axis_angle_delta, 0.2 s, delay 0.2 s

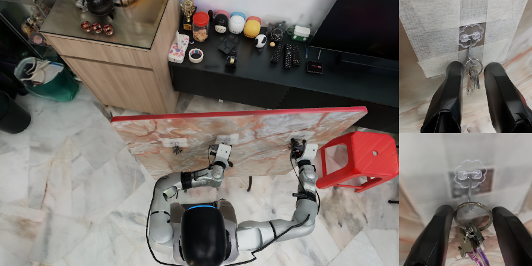R 348 -423 467, 91 -11 -39, -13 -99 -1, 33. L 349 -112 464, 82 -32 -48, -36 -93 1, 17. Camera 53 17 1440, 35 -2 -94, -5 -100 0

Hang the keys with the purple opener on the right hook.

right position: 0.0 0.0 -0.1; rotation: -0.71 0.52 0.47 0.2; gripper: 2.3
left position: 0.1 0.1 -0.1; rotation: 0.83 0.02 0.56 0.3; gripper: 0.2
